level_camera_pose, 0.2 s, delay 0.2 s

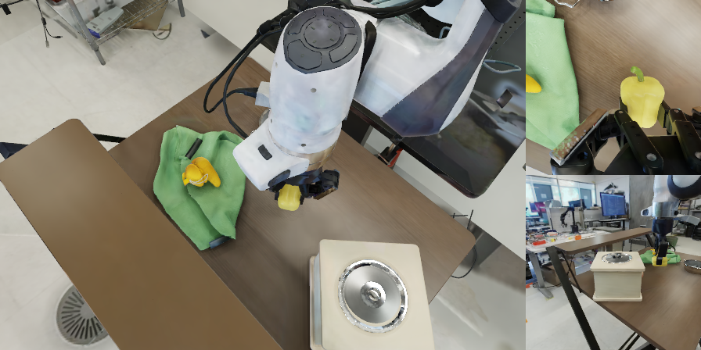R 59 560 239, 0 100 -1, 98 -1 -19, 39. Camera 618, 2 90 44, 100 -2 0
R515640310500600499598499481039

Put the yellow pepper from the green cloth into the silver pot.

R514630342500600500598500481000
